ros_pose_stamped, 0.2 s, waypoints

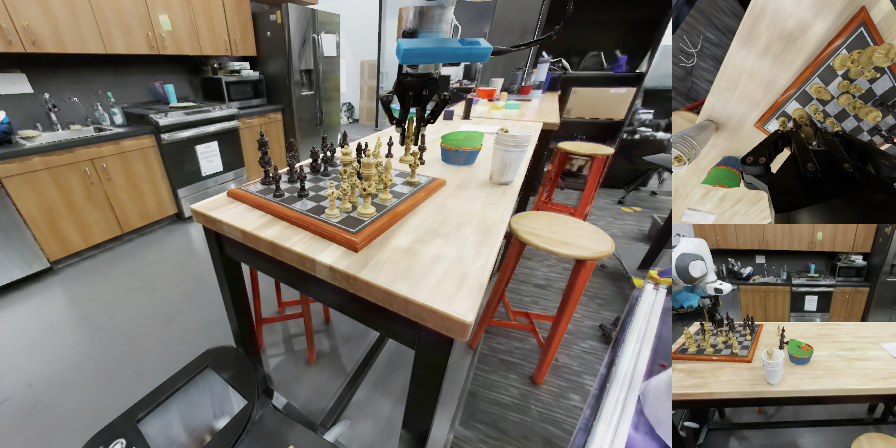R 498 -88 135, 5 -4 -100, 64 77 1, 25. Camera 156 423 273, 65 -58 -49, -68 -74 -2
pose: {position: {x: 0.4975, y: -0.0880, z: 0.1347}, orientation: {x: 0.342, y: 0.939, z: -0.008, w: 0.031}}
gripper: {position: 0.0250}

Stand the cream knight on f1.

pose: {position: {x: 0.5058, y: -0.0991, z: 0.0986}, orientation: {x: 0.355, y: 0.934, z: -0.018, w: 0.040}}
gripper: {position: 0.0000}
